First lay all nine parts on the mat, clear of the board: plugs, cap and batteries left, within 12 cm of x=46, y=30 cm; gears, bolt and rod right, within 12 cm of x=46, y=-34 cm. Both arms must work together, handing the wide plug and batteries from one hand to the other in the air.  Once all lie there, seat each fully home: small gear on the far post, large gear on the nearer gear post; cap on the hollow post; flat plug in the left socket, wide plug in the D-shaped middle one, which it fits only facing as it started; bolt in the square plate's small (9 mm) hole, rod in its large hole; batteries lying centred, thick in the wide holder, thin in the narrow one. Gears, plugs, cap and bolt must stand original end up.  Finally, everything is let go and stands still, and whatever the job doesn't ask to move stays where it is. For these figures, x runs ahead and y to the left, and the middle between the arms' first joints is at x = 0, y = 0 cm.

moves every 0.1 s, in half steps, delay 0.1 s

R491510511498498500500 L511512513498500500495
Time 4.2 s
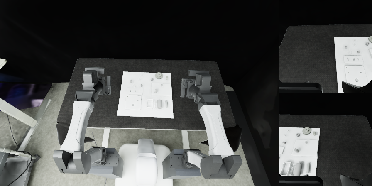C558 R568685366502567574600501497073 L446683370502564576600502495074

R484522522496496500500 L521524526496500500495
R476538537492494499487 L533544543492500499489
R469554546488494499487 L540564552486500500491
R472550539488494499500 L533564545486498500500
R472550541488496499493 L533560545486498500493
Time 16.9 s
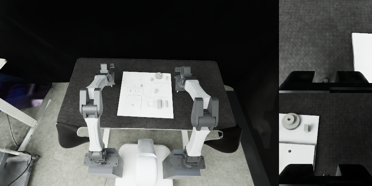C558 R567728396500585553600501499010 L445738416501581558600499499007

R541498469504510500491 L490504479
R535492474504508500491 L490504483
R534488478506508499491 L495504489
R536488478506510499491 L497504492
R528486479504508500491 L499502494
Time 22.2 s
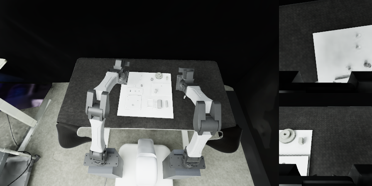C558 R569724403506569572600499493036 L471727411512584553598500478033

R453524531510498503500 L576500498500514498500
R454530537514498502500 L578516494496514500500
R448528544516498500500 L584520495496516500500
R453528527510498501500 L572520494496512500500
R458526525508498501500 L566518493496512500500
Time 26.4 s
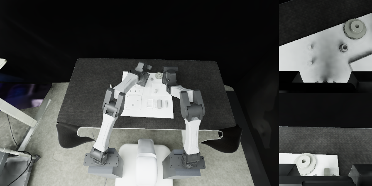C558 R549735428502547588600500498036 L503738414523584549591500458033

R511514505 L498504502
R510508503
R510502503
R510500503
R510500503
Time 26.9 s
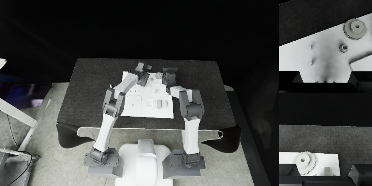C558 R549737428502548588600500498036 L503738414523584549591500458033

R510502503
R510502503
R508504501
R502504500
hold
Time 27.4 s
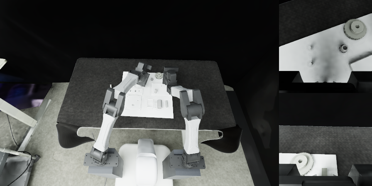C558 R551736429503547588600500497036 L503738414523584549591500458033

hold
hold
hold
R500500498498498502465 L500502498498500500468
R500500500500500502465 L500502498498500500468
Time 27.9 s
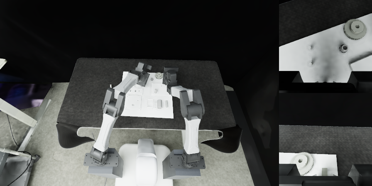C558 R551737429502547588600500498028 L503738414523584549591500458025

R500500500500500502480 L500500498498500500483
R502500500500500500491 L500498498500500500490
R502500500500500500491 L500498500500500500490
R502500500500500500491 L500498498500500500490
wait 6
R498490498 L500490500
R496480498 L500480500
R496468498 L500468500
R496458498 L502458504
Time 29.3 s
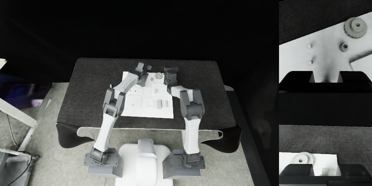C558 R551737429501548588600500499010 L503738413522585548591500458011

R498444500502496500491 L499450510506498497490
R500432500504492500491 L493444513508496495490
R487422487506476499491 L474440505508492497490
R472410479510464499491 L460428500508488497490
R458408468510454501491 L433420495508484497490
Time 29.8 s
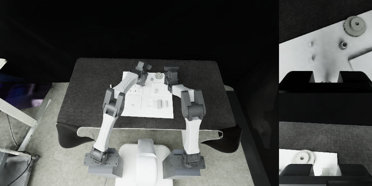C558 R550734427497551586600500504010 L502736412521586546591500458011

R451424455508452499491 L414418489510480495490
R459450456504460500491 L424428490510482495490
R461466454500462498491 L424442490510482497490
R463466452500460498491 L424456486508482497490
R465460454502462498491 L424462482506482497490
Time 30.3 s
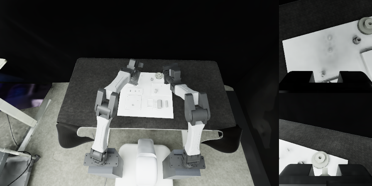C558 R543725422474549583596500529010 L488729409517586548594500467011

R465450454506462499491 L416466483508480497490
R463446454506462499491 L414468483510480497490
R463452454504462500491 L417470481510482499490
R461456452504460500491 L415476481510482499490
R456456450506458499491 L415482481508482499490
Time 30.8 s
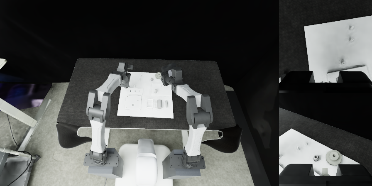C558 R537721415456550575586501550010 L472730405512586550598499478011

R456456450506460499491 L419486481508482499490
R456456448508460501491 L420494483508484499490
R452458445508456501491 L421498480508484499490
R456462448506462501491 L434496483508486499490
R452468443506456499491 L442496486508488499490
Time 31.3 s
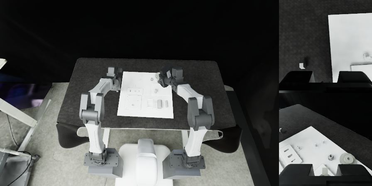C558 R530718408439549562572502569010 L456735400506586551599499490011

R445468440506452499491 L449496490508488499490
R441466436510446501491 L457496491508492501490
R433458439514444502491 L465496494508494501490
R429456441517442504491 L480494498508498501490
R429456443519440504491 L488498499506500501490
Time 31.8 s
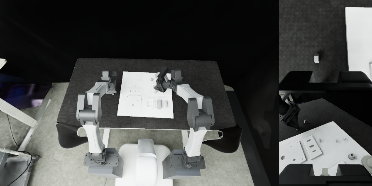C558 R523721396425552540550507586010 L448740398503585552600499496011

R434460451519444504491 L488498497
R441470458519450504491 L487498493
R450480465517458504491 L487498493
R463490478512470503491 L487498493
R470498481508474503491 L487498493
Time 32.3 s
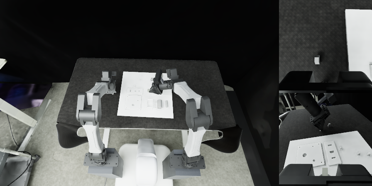C558 R514717387415549518523503597010 L448740399503584553600499496011

R472498481506478501491 L487498493
R472498479504478502491 L489498493
R472496481506480501491 L489498493
R472496483506482501491 L491498495
R474498483504482502491 L496498496
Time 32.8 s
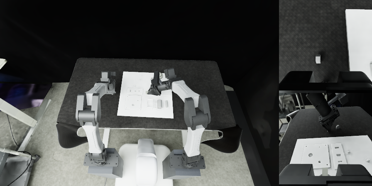C558 R511718384413548509511502599010 L447740399503584554600499496011

R474498483504482500491
R478498486504486502491
R483496492504490502491
R485494494502494500491
R487496493
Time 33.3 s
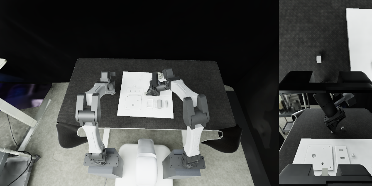C558 R509718382412548503504501600010 L447740398503584554600499496011

R487496493
R487496493
R489496495
R496498496
hold
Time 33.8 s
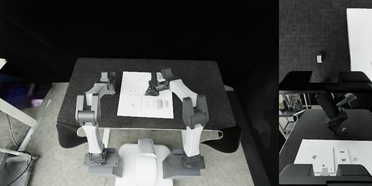C558 R507718381412548502502501600010 L447740398503584554600500496011

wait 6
L500498500500500500526
L500498498500500500526
L500498500500500500523
L500498504
L500496504
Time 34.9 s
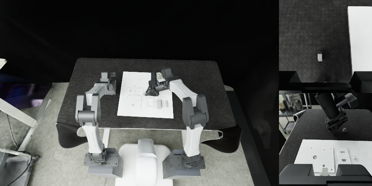C558 R507718381412548502502501600010 L446740397502585553600500496037

L501496506
L500490504
L500484504
L501476506
L501468510
L504452514506500499500
L508436519508502499500
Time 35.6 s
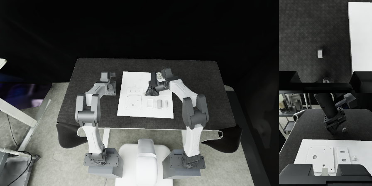C558 R507718381412548502502501600010 L446740395502587550600500496036

L519428524514510498500
L529428527520520496500
L542438518521534494500
L555452510521546492500
L568462501519554492500
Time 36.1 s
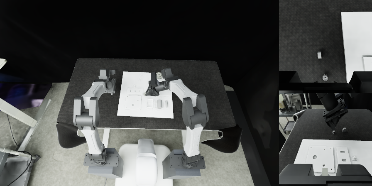C558 R507718381412548502502501600010 L448730396506584555599500490036

L575474490515560492500
L577480488515560492500
L575476488517560490500
L575474488519562490500
L577470488519562490500
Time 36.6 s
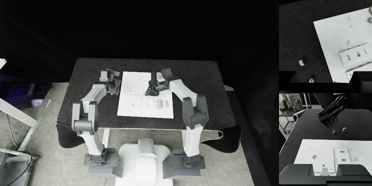C558 R507718381412548502502501600010 L458725393527578557592498460036

L577470488521562490500
L577472486521562490500
L577472484519562488500
L577472484517562486500
L576470482514562484500
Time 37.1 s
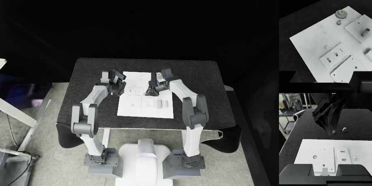C558 R507718381412548502502501600010 L469721390550570551573498432036

L577466484514560482500
L578458494516560480500
L578456500518560478500
L578462500516562478500
L578476494512562479500
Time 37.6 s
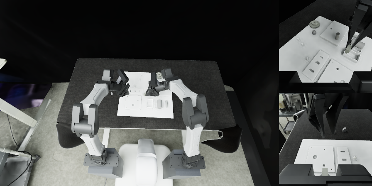C558 R507718381412548502502501600010 L479715384570563534547496412036

L560488499510546483500
L557488504514542484500
L553486502512538485500
L553488502510538485500
L541492506509530487500
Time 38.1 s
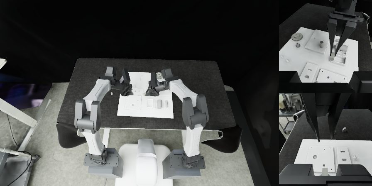C558 R507718381412548502502501600010 L487712381582556516522495403036

L537496508509526489500
L535496508509524489500
L537496508507524489500
L537496508507524489500
L537498508507524489500
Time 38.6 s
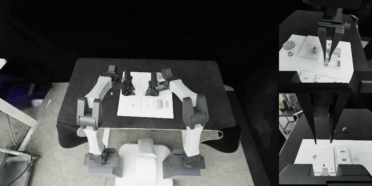C558 R507718381412548502502501600010 L491710380585552506509496400036

L535498508507522489500
L531500511507518491500
L525502511507512493500
L521504512505508493500
L519506510504506496500
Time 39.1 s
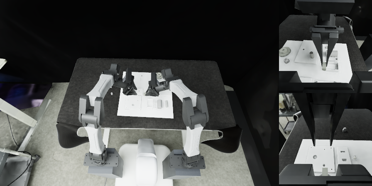C558 R507718381412548502502501600010 L493709379587549500501498400036

L517508510502506496500
L517508510502506496500
L515506510502506496500
L509504507
L505500506
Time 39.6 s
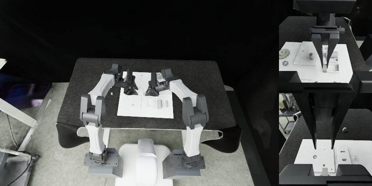C558 R507718381412548502502501600010 L495710380588548498498499400036

hold
hold
hold
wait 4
L512508499
L524518499
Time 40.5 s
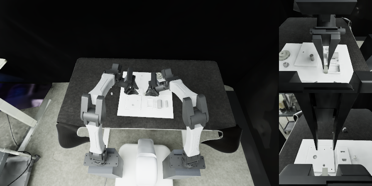C558 R507718381412548502502501600010 L496710381588547498497500400036

L532526497
L527536487490498503500
L516542482485496506500
L510542483485494506500
L507538487489494505500
